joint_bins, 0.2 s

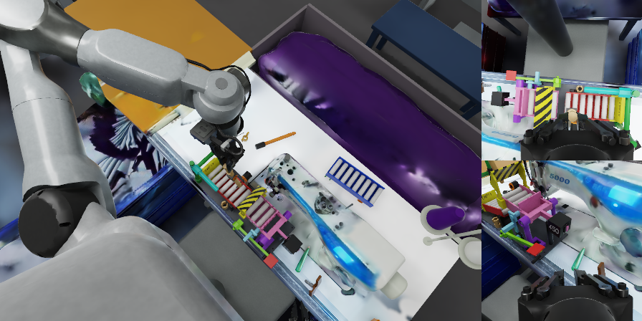R joints -14 -8 -98 132 37 15 20, 204 -196 124, 55 51 -66, 68 -74 0, 18. L joints 123 28 -88 -126 -6 -27 71, 296 183 294, -13 -15 -98, -12 98 -14, 14. Camera 137 -34 1086, 24 25 -94, 73 -69 0

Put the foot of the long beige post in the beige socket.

128 128 128 128 128 128 128 54 145 155 134 131 131 137 127 0
